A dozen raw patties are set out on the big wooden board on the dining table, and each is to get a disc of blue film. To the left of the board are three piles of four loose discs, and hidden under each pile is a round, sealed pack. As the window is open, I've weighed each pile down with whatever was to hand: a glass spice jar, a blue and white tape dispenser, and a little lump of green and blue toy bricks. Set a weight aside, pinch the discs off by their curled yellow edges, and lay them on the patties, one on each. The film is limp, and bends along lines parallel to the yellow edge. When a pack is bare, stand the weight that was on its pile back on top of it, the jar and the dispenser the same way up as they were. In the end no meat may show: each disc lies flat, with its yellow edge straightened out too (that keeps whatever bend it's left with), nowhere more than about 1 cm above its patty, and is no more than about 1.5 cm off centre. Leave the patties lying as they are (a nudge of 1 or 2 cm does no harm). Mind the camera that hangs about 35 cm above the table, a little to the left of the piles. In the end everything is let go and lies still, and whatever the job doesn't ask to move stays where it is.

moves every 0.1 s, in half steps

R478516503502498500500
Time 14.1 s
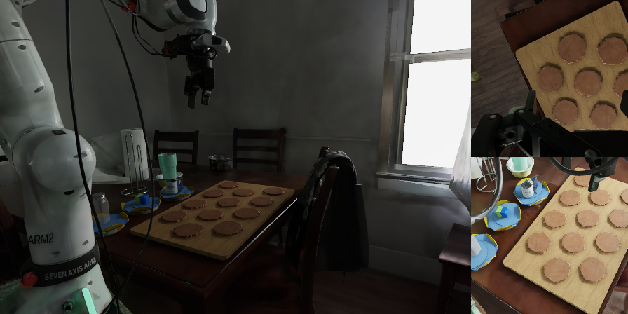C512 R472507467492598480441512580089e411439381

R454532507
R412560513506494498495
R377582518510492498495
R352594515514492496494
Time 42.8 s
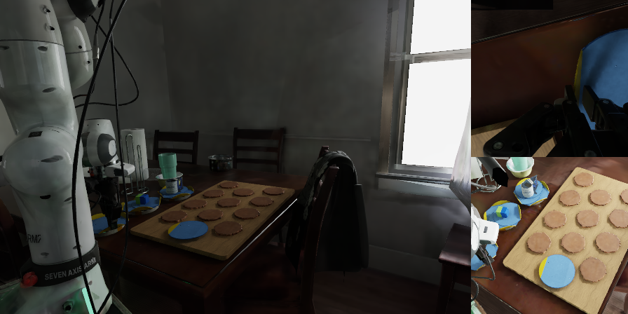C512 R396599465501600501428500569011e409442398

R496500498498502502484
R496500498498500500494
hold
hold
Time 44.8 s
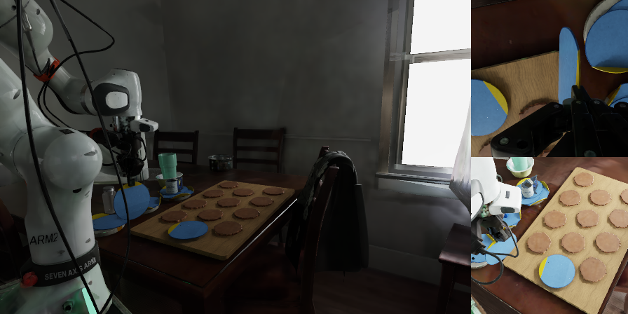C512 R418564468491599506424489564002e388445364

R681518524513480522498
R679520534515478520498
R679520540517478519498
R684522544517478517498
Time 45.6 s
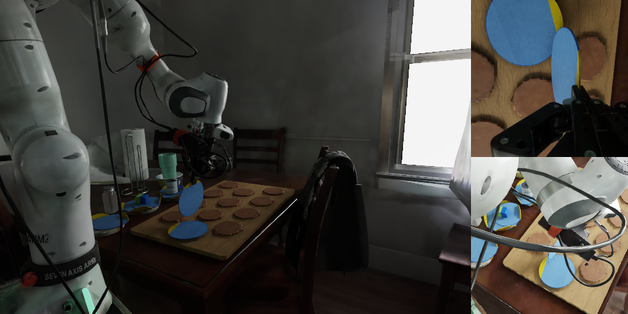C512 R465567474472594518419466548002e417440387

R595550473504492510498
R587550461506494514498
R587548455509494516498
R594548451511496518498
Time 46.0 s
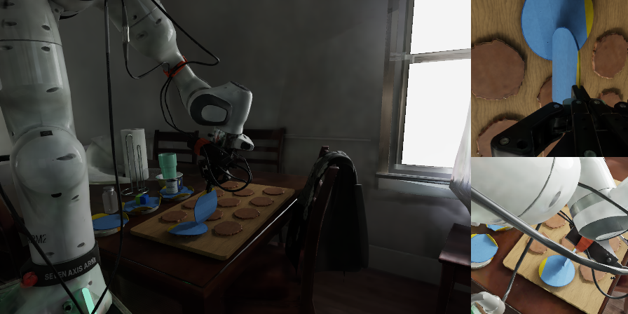C512 R478573469466592519420461545002e428442393

R598552451513498520498
R595556453513498520498
R591562457513498520498
R581564465511500518498
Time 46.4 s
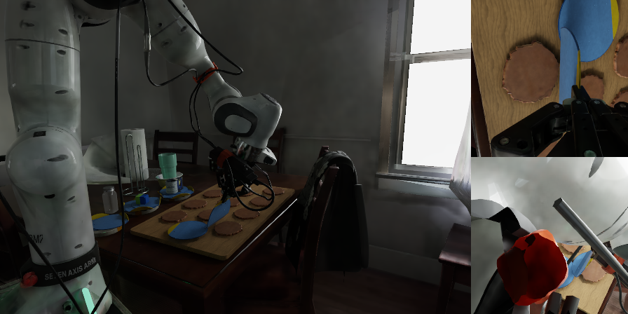C512 R490579462458588523424452543002e440445396

R571566472511500516498
R559560478508500512498
R549554482506498508498
R538542487506500504498
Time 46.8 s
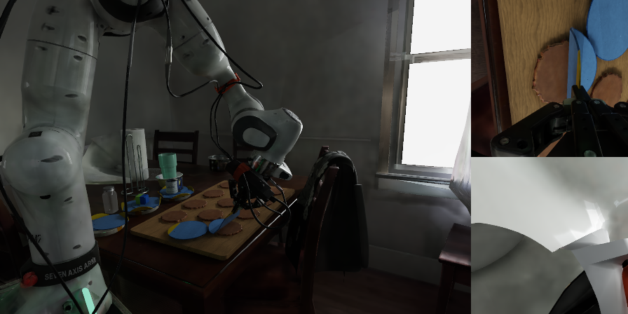C512 R497586459453585525426447542002e450450399

R528532487
R520522489
R514516490
R512512490
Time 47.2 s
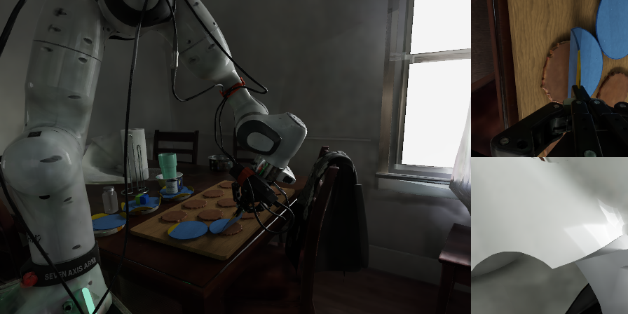C512 R499588458452584525427446541002e453452399

R510512490
R510512490
R510512490
R510512490
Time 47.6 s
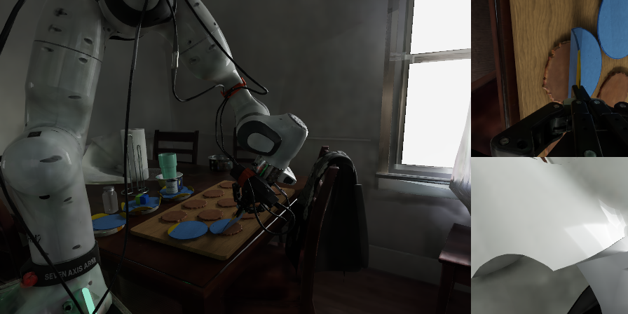C512 R500589458452584526427445541002e453452399

R508510492
R504506496
hold
hold
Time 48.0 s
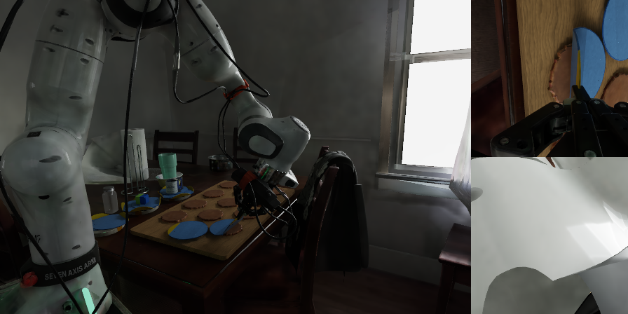C512 R500590457452583527427445541002e454452399

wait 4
R500508502
R502518502
R502518502498500498516
R502516502498500498516
R502512502500498498513
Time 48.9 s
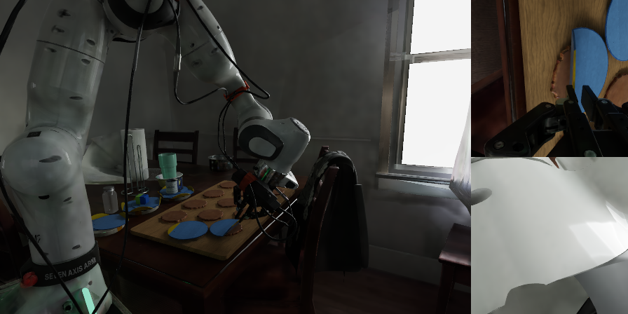C512 R500591457452584527427445541016e455453400

R502508502
R502506502
R502506502
R500504502
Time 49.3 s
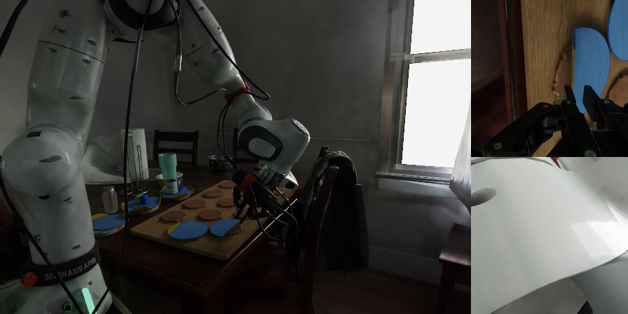C512 R501592457453584527427446540018e455453400

hold
hold
hold
hold
R510476494500500500510
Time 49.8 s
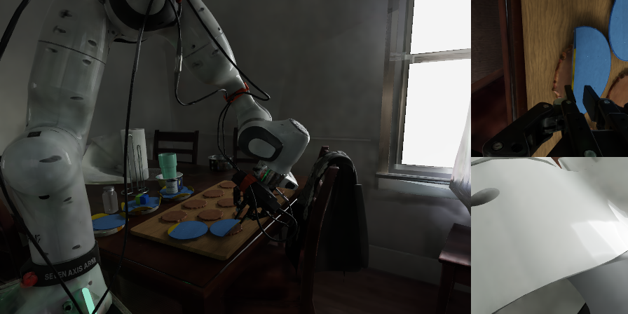C512 R501592457453584527426446540019e455453400

R518452487500498498510
R474440497504484488515
R424432504505470480507
R368444516507456472507
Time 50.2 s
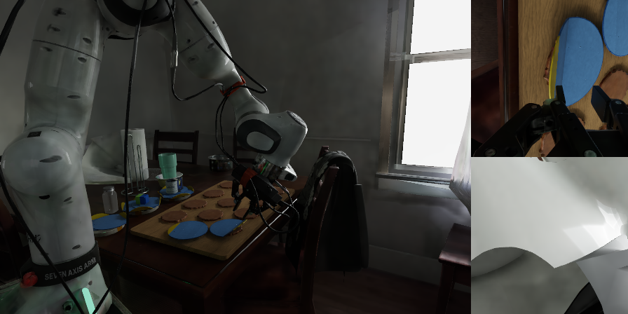C512 R499587461455585527421448532035e450450399

R331462523505450466500
R315478524505448462500
R313486520505446462500
R318488516505448462500
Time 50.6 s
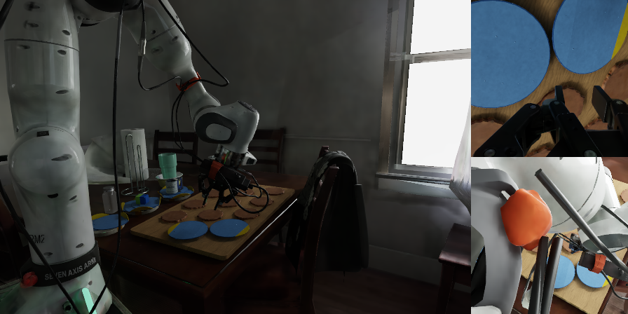C512 R473584469463591519408462507037e434444397

R326488518507448464500
R331488519505448464500
R335488521505448466500
R339490523503448466505
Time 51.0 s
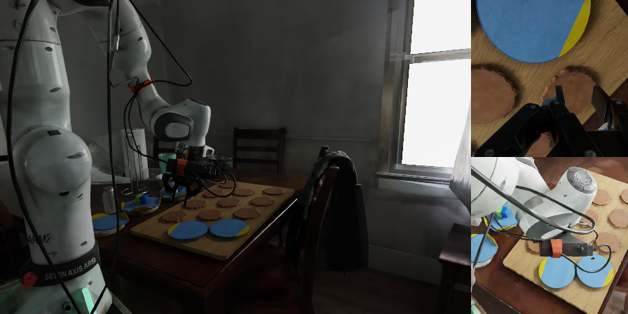C512 R446584477474596513405477479037e420441395

R343490523501448466505
R347492525499448466500
R351492527497448466500
R353494529495448468500
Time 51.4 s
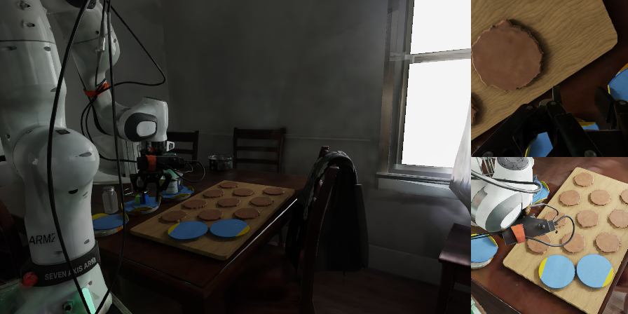C512 R420584483485599507413491451042e413441395

R355494535493448470500
R367516540493454474500
R375540542491458478500
R421572529492474488500
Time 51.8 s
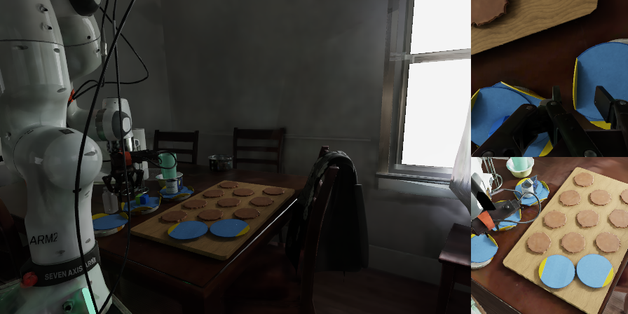C512 R399585488500600503429502430042e412442400

R459594519494488496500
R490592512
R504582508
R506554508
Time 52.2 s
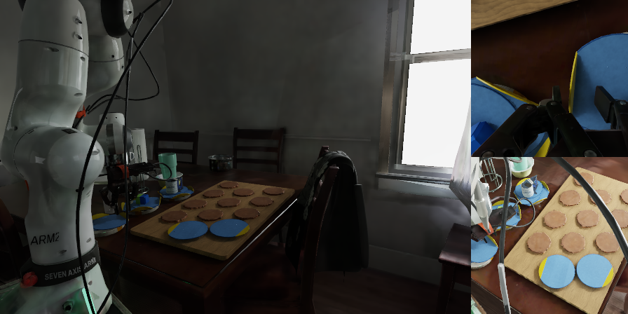C512 R395597489499600500432500427042e421447413

R504528508
R502508506
R504498506
R508496504502502494500
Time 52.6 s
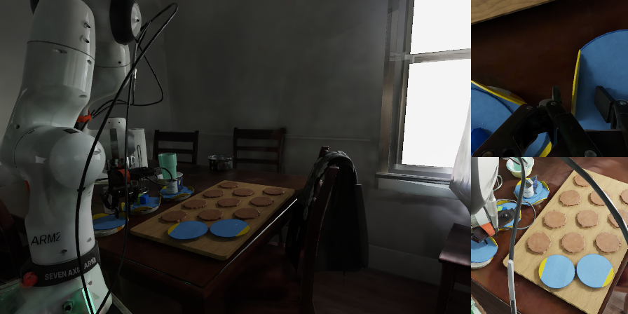C512 R394600490498600500431499427042e424449417

R510496500
R510498498
R510496498
R508496496
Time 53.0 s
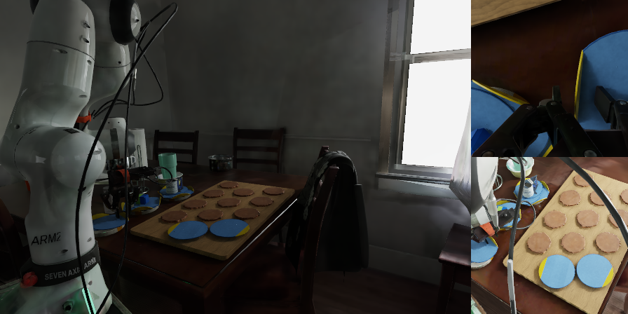C512 R395600490499600501431500428042e424449417

R504496496
R504496496
R502498496
R502498494
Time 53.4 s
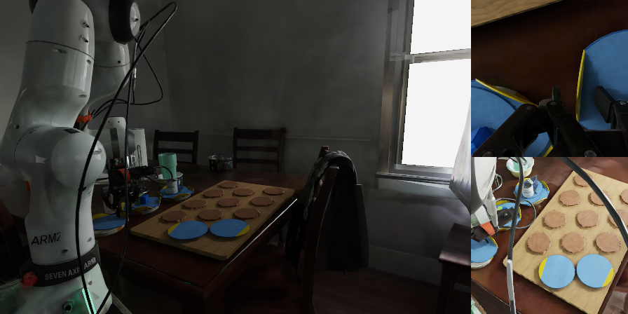C512 R395599491500600501431500428042e423449417

R502500494
R502500494
R502500494
R500500496
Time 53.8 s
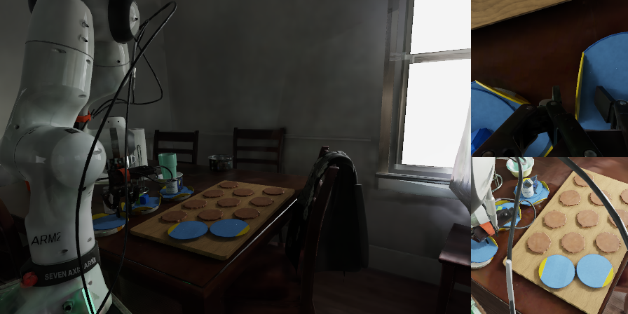C512 R396599490500600501431500428042e423449416

hold
hold
hold
hold
R498500500500502500460
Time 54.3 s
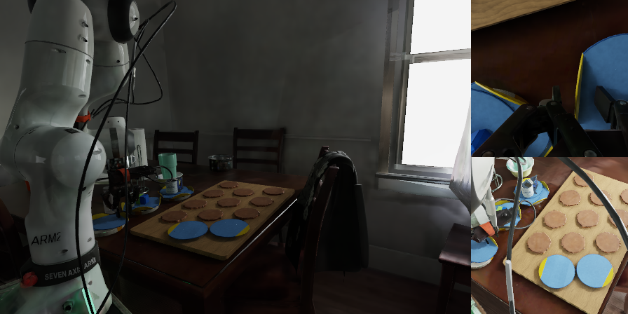C512 R396599490500600500431500428040e423449416

R498500500500502500460
R498500500500500500462
R500500500500500500473
R500500500500500500483
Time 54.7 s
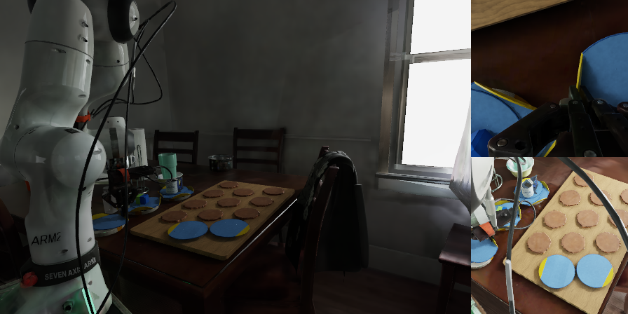C512 R396599490500600500430500428004e423449416

R500500500500500500493
hold
hold
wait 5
R500472500
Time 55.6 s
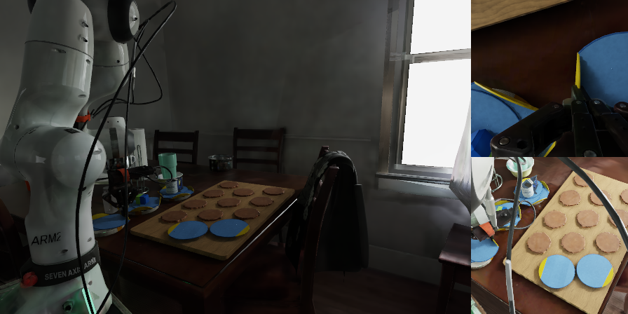C512 R396599490500600500430501428002e422448415

R502444502
R502396502
R506358502
R514332488498500502498
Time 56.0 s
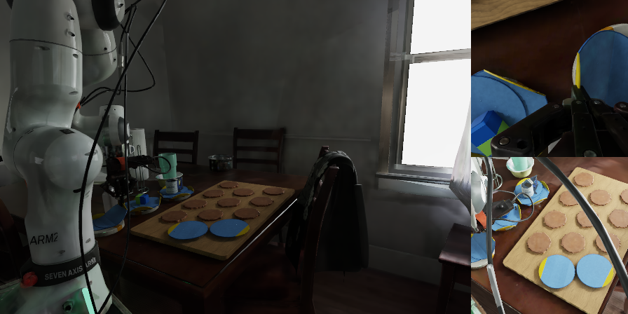C512 R395587490499600499429498430002e416444405

R519322473498502504498
R530364427493512516498
R538410387485520528498
R585458395479528537498
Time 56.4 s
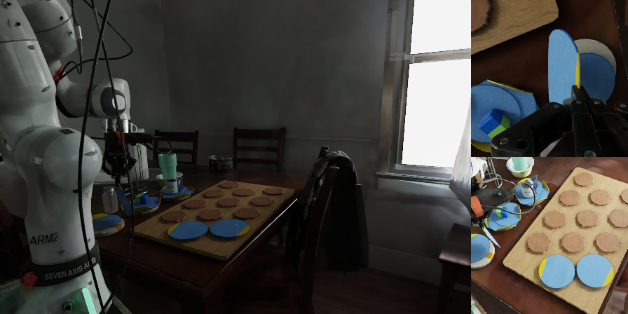C512 R398568479491599491423488437002e401440384

R626488422475532541498
R637512476479526537498
R631526516485520532498
R599538543489510528498
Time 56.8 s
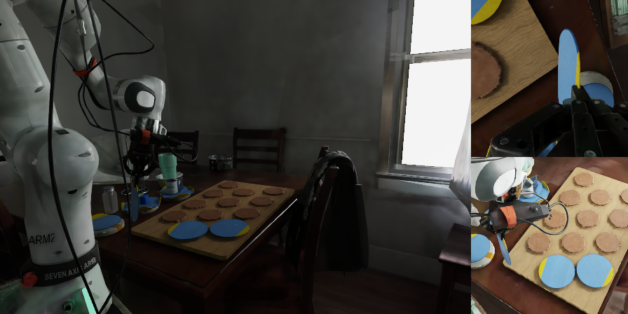C512 R418567471477596484417472451002e405440384

R574544556491502524498
R568546564491498524498
R572546570491496526498
R584550573489496528498
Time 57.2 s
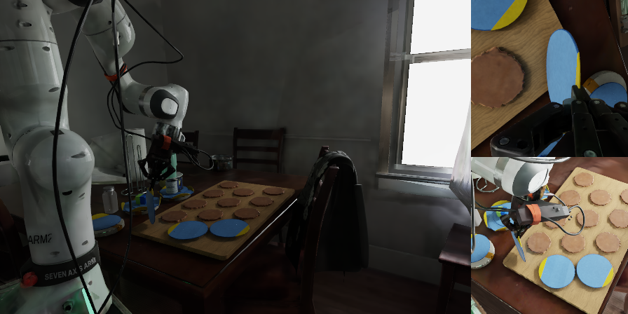C512 R428572477469593480419463454002e418442397

R592554575489496530498
R594560573489496528498
R590568571491496528498
R578572566493496526498
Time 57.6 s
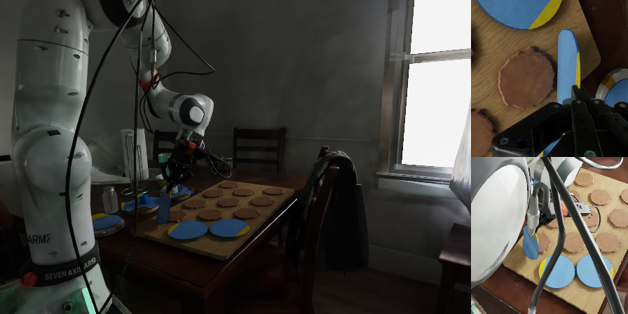C512 R440578484461588475423453457002e434448409

R568574560493496524498
R558568550497496518498
R549560542498496514498
R537548533500496510498
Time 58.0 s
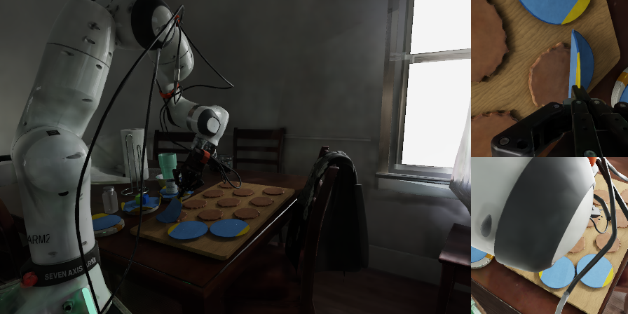C512 R447585490455585472426448458002e445456417

R531538525500496508498
R523528517502496506498
R518522511502496506498
R516520507502496506498
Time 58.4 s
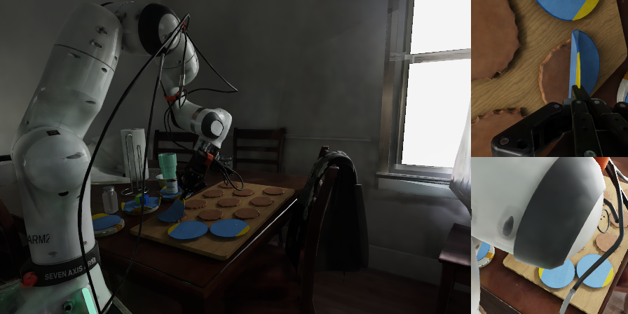C512 R449587492455585472426447458002e448458419

R516520505502496506498
R516520505502496506498
R516520505502496506498
R514520504
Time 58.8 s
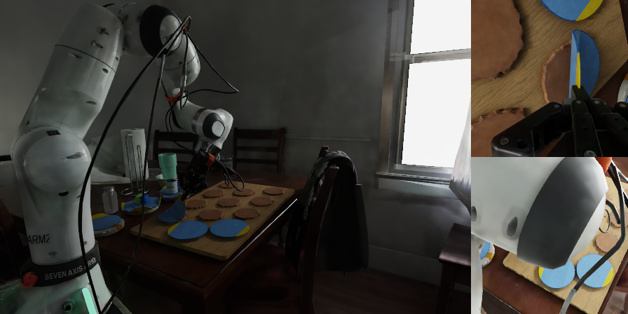C512 R450588492454584472427446457002e448459420

R510516504
R504508502
hold
R498496500
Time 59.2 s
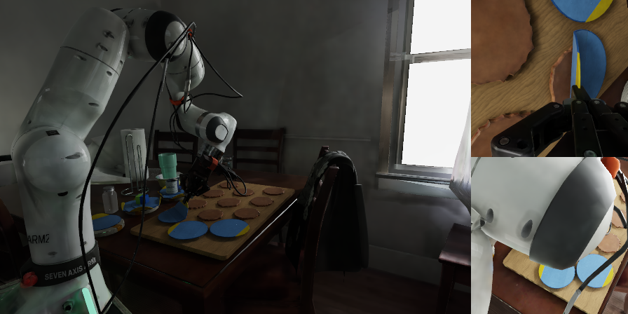C512 R451590492453583472429445457002e451461421

R498494500
R498494500
R496496498
R496496498
R496496498
R498496498
R498496496
R500496496
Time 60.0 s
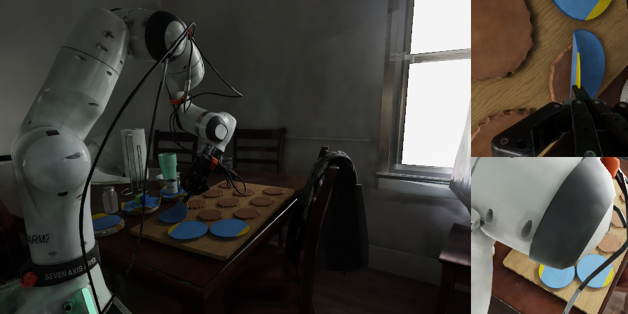C512 R451589493453584472429445456002e450461421

R500498496
R498500496
R498500496
R498502496
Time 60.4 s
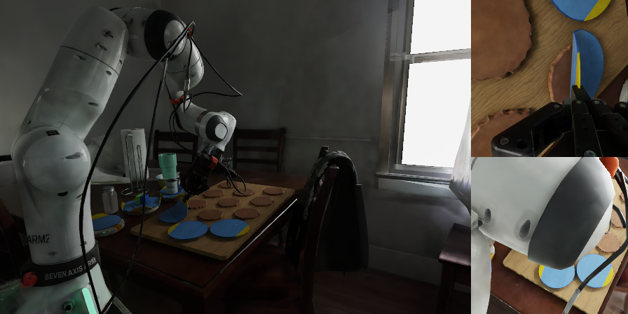C512 R451589493453584472429445456002e450461421

hold
hold
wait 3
R502510502
R502518502
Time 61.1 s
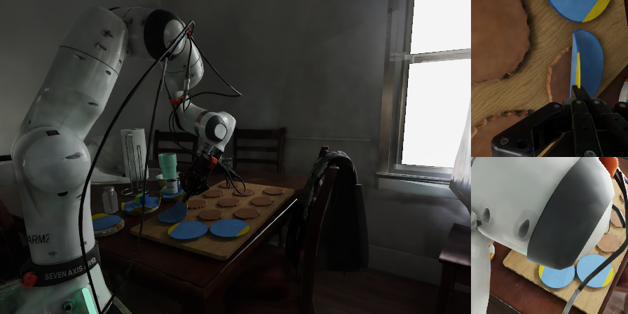C512 R450589492453584472429445456002e450460421

R502518504500502498516
R504518504500502498516
R504516508500502498513
R504516508
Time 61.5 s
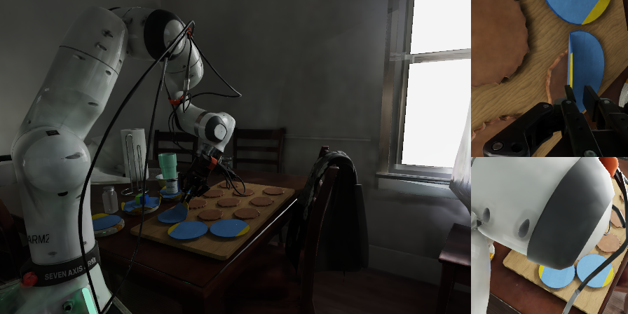C512 R450590491453583471429445457018e450461421

R504514510
R504514510
R502514510
R502512508
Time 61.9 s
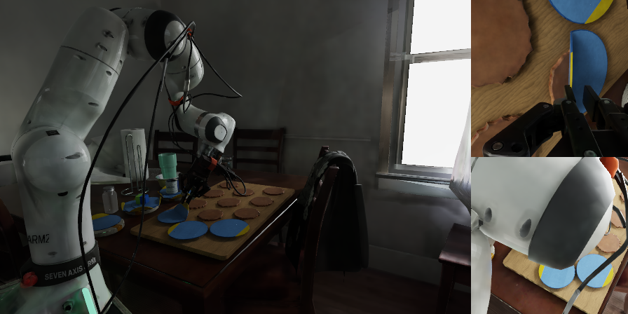C512 R450591492454584472428446457018e450461421

R502508506
R502504504
R504500504
R512474512500502500509
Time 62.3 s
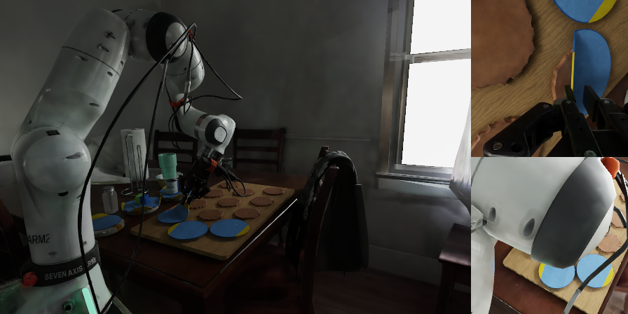C512 R451592492454584472428446457019e451461421

R519452519500504498509
R477440517496522486516
R428434506489538474509
R372446492485554464509
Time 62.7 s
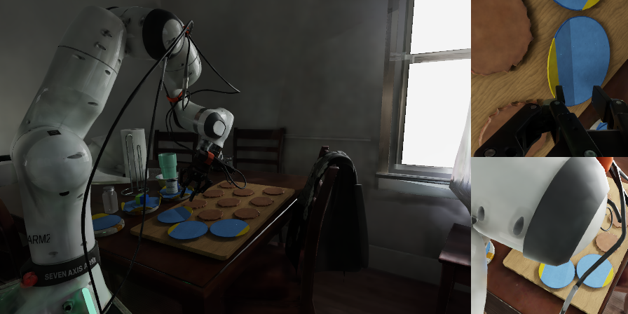C512 R449587497457587475419451468036e447459420

R331460481487564458500
R315474466491570456500
R318484454493574456500
R328488449497576456500
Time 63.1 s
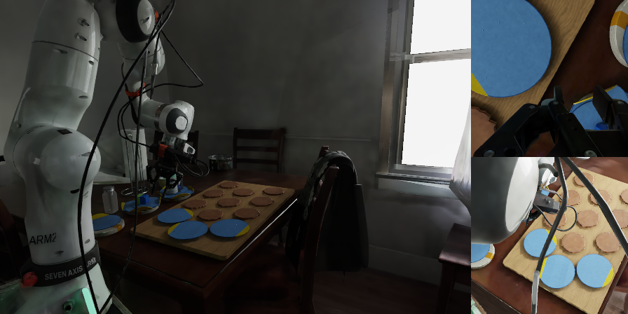C512 R422585498470594481405470499038e431450416

R338490449499578458500
R340490451501580460500
R344492453503582462500
R357494457505578464500
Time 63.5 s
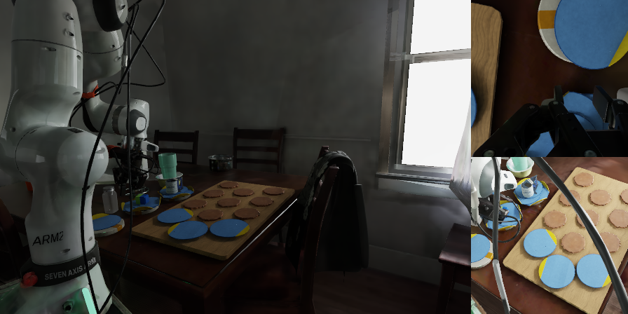C512 R394584495483598490408488537038e418446410

R405494463505558474500
R413496469507554476500
R451498476505542482500
R443522478507544480500
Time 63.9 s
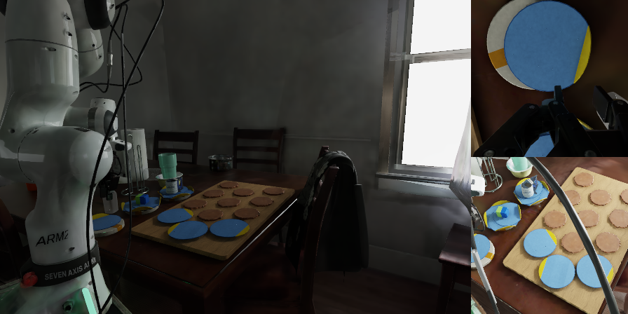C512 R379584493493600496420496559038e412445408

R429544478507546480500
R445572478506534486500
R463592481502522494500
R494590486498512500500
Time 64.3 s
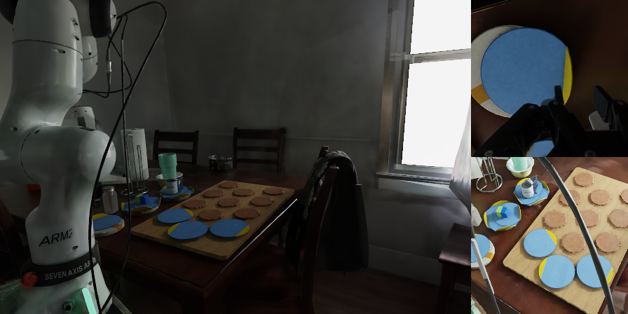C512 R370592491500600501429499571038e411447414

R512580494496508500500
R512552496
R506528498
R500508500
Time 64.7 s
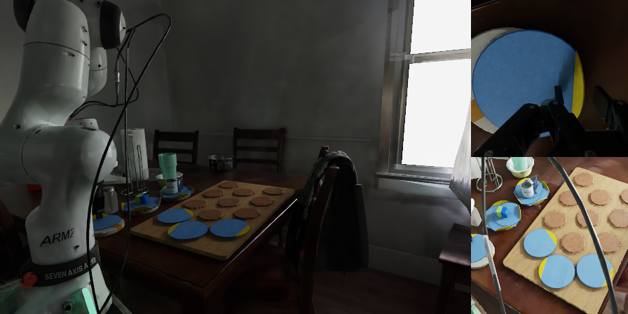C512 R371600490500600500431500572038e412451421

hold
hold
R506500496
R506500496
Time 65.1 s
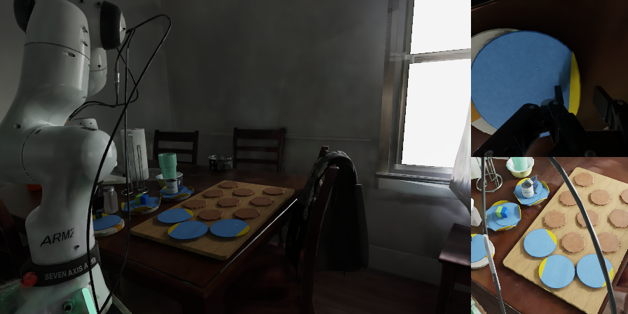C512 R370600491500600500431500573038e412451421

R506500496
R506500494
R504500494
R504500494
R504500494
R504500494
R504500496
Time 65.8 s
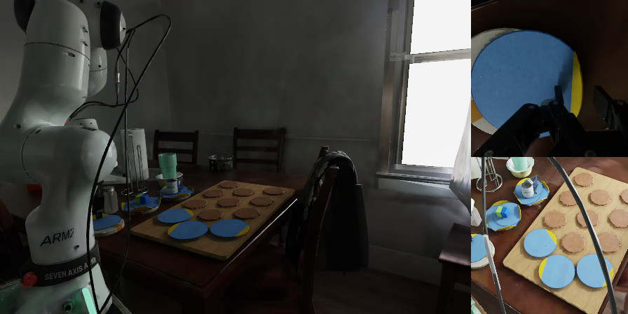C512 R371600490500600500431500573038e412451421

R504498496
hold
hold
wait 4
R500498500502500500462
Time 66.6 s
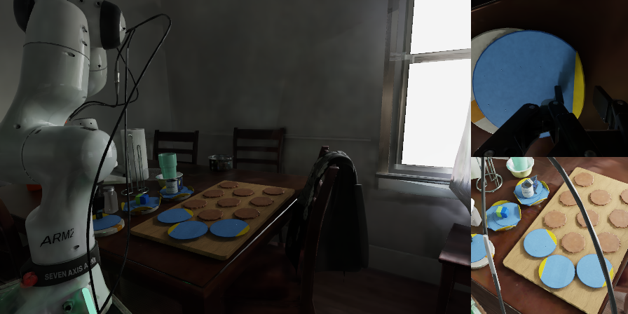C512 R371600490500600500431501573037e412451421

R500498500502500500462
R500500500500500500465
R498500500500500502476
R498500502500500502486
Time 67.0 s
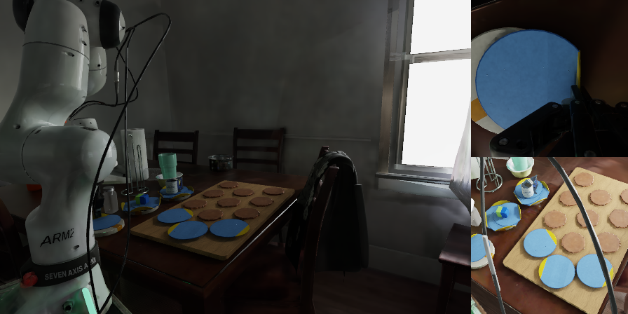C512 R371600490501600500431501573003e412451421

hold
hold
hold
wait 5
R504472496
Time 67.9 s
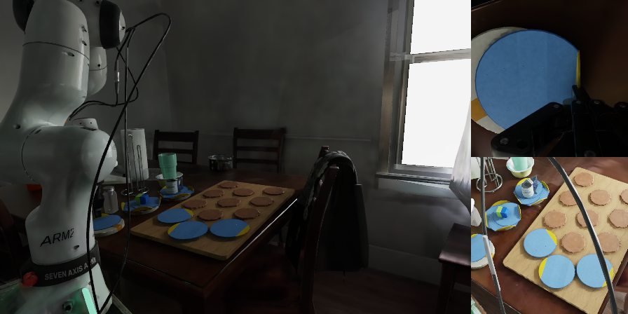C512 R371600490500600500432501573002e412450420

R508444490
R521396473
R537360457
R564338442500504494498
